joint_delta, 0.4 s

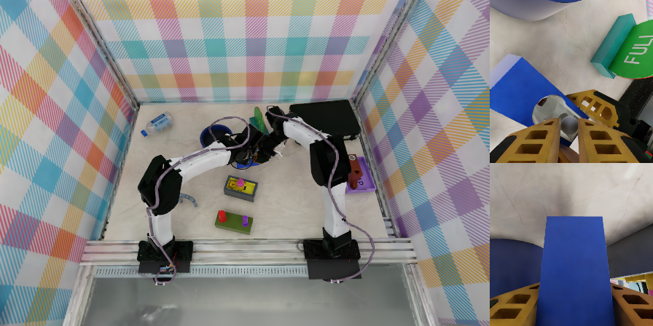R joints 23 124 97 -52 -39 107, 373 -29 86, -12 63 -76, -98 -18 1, 40. L joints -46 108 84 -33 -17 -101, 366 -5 132, 56 -16 -82, 70 -45 56, 13. Camera -172 1 967, 50 1 -87, -1 -100 -1

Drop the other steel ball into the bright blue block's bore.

R500500500500500500460 L498508484516501509487
